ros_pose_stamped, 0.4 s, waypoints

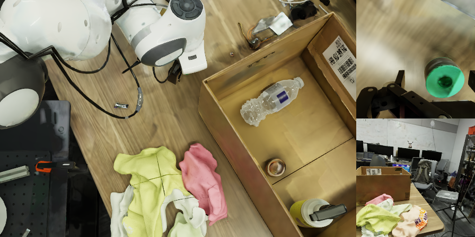R 518 433 19, 0 0 -100, 51 86 0, 84. Camera 494 0 1089, 0 25 -97, 100 -1 0
pose: {position: {x: 0.5178, y: 0.4331, z: 0.0189}, orientation: {x: 0.263, y: 0.965, z: 0.001, w: 0.001}}
gripper: {position: 0.0836}

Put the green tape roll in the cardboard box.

pose: {position: {x: 0.5157, y: 0.4317, z: 0.0200}, orientation: {x: 0.263, y: 0.965, z: 0.000, w: -0.002}}
gripper: {position: 0.0727}
